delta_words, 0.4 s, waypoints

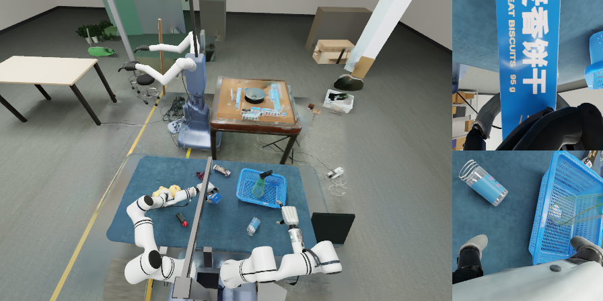R 339 1103 423, -38 82 44, 0 -47 88, 106, tips 0 67 144, -10 161 153, -14 80 84, -31 80 76, -48 86 70. L -60 1152 535, 62 62 -49, 68 -11 73, 46, tips 16 86 129, 34 131 146, 27 79 93, 41 82 81, 57 89 63. Camera 1304, 1 77 64, 100 -2 0

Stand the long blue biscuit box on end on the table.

L left 11 up 8 near 27 tipnear 18 ccw 7 tipright 15 close 46t500499501i500500500
